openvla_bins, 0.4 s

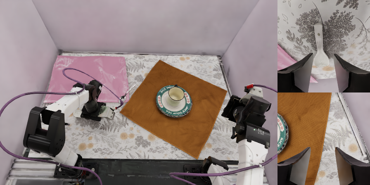R 420 81 756, 30 -32 90, 92 34 -18, 49. L -263 119 898, -3 55 84, -19 82 -54, 42. Camera 878, 2 -52 -85

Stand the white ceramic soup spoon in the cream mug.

128 128 128 128 128 128 136 128 135 139 128 128 128 116
